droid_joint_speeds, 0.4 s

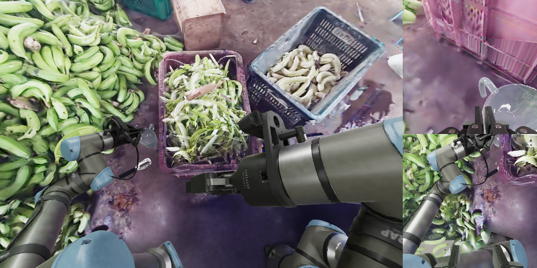R joints -40 -73 -90 -72 117 58, 310 46 553, 0 67 -74, 0 -74 -67, 39. L joints -60 -106 -122 -32 48 76, 598 293 109, 45 -53 -72, -76 -64 0, 6. Camera 292 53 925, 32 -5 -95, -6 -100 3

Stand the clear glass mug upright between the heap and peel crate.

[0.00, 0.00, 0.00, 0.00, 0.00, 0.00, 0.55, 0.00, -0.04, -0.02, 0.06, 0.00, 0.00, 0.99]
